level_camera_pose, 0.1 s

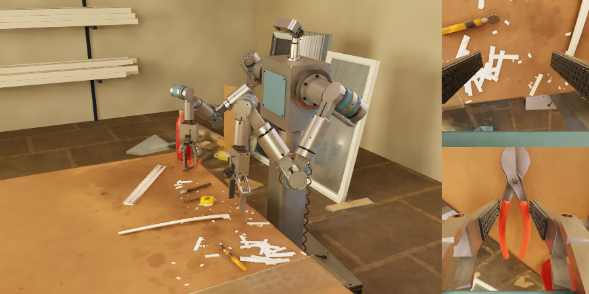R -147 816 1978, 0 100 0, -95 0 30, 45. L 54 725 1385, -4 100 2, -33 -3 94, 92. Camera 859, 0 34 94, 100 0 0
R463704744500600500405500530045 L514681596496600502467497594092

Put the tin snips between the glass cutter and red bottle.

R464704745500600500403500524000
